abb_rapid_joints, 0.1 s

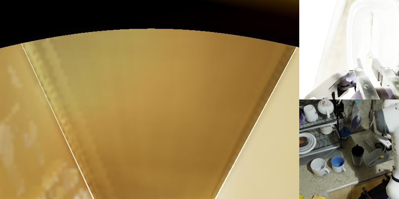R joints 3 23 -34 -139 38 149 22, 377 -251 187, -1 13 -99, 100 6 -1, 23. Camera 531 805 1510, -12 -76 -64, -99 15 0
MoveAbsJ [2.7,22.9,-34.3,-139.0,38.3,148.8,21.7], vmax, fine, tool0;
g_MoveTo 23.4;

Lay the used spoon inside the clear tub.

MoveAbsJ [2.6,22.9,-34.3,-138.9,38.4,148.8,21.5], vmax, fine, tool0;
g_MoveTo 23.5;
